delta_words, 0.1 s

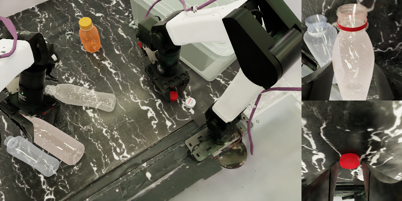R 66 689 387, 1 100 -1, 84 0 54, 41. L -310 668 261, -31 86 -39, 45 50 74, 62. Camera 705, 0 88 47, 100 0 0

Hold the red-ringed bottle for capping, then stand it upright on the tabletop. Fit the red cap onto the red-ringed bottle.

R left 1 down 1 away 2 tipaway 0 close 10 L right 0 close 10
